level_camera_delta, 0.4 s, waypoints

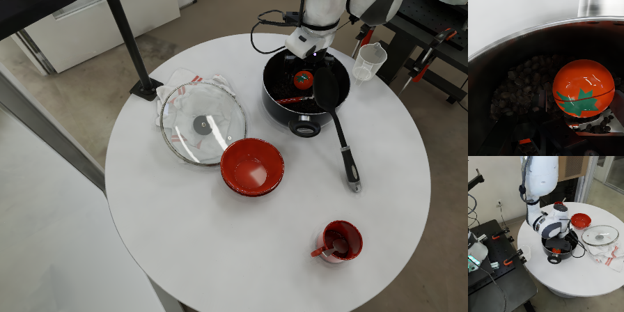R 206 717 611, 0 100 0, 100 0 -6, 67. Camera 758, 0 90 45, 100 1 0

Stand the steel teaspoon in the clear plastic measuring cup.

R500367477497506500501
